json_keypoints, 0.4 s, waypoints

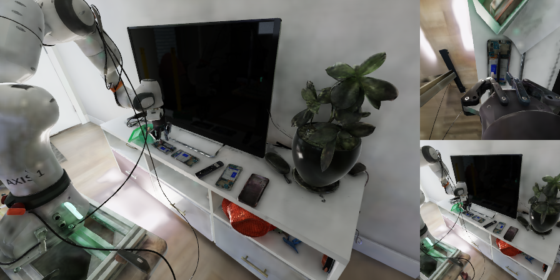R 566 134 57, 2 2 -100, 97 -23 1, 39. Camera -95 -589 631, 72 44 -54, 48 -87 -8
{"arm": {"points": [564.0, 132.0, 176.8, 537.4, 140.8, 56.4, 594.8, 127.3, 57.2]}}

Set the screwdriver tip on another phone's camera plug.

{"arm": {"points": [568.1, 135.1, 167.2, 538.3, 141.8, 47.4, 596.2, 128.2, 47.1]}}
